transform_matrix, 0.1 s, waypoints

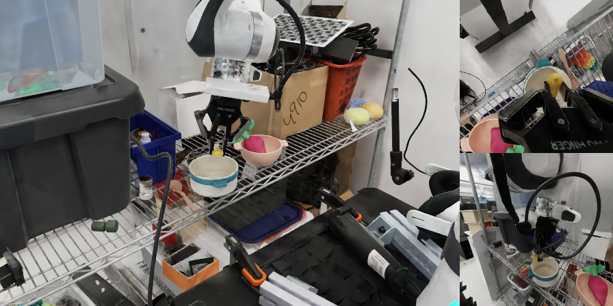R 591 10 120, -4 24 -97, 50 85 19, 25. Camera -100 467 555, 72 -51 -47, -58 -81 0
matrix: -0.868 0.495 -0.043 0.591 0.472 0.848 0.241 0.010 0.156 0.188 -0.970 0.120; gripper: 0.025

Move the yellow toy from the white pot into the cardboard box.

matrix: -0.969 0.244 0.039 0.555 0.246 0.968 0.045 -0.061 -0.027 0.053 -0.998 0.112; gripper: 0.000
